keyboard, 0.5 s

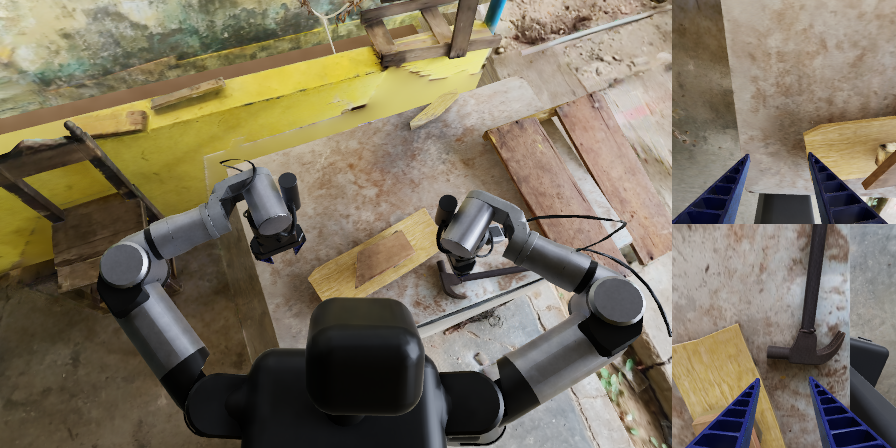R 278 1032 316, 17 98 6, 28 2 -96, 50. L -145 1001 319, -1 100 -4, 92 2 40, 59. Camera 1140, -1 93 37, 100 1 0

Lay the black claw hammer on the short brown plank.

R> d71 f52 s13 k1 e6 j2 x1
